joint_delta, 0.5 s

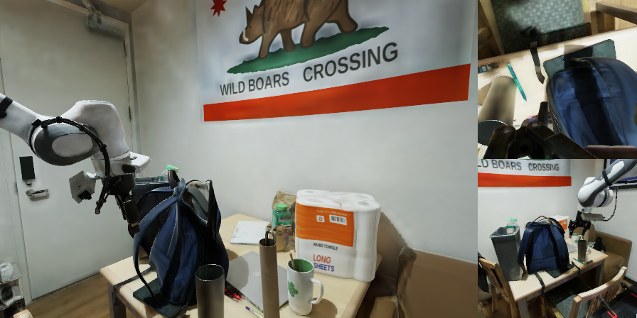R joints 0 -17 2 -143 7 139 5, 490 27 320, 21 10 -97, 19 97 14, 89. Camera 223 -619 574, 74 66 -11, 66 -75 -1

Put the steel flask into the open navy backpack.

R461561459509460583430500
